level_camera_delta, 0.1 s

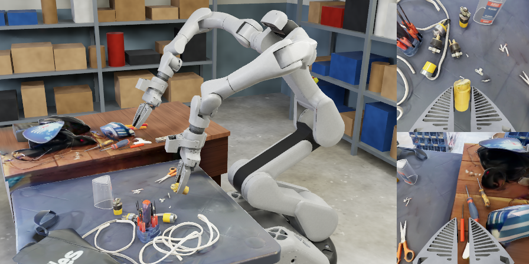R -286 681 1967, -47 82 -32, -55 1 83, 24. L -74 776 1519, -27 96 4, -25 -11 96, 37. Camera 864, 0 34 94, 100 0 0

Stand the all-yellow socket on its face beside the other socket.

R500500500500500500502 L475503501496500519495
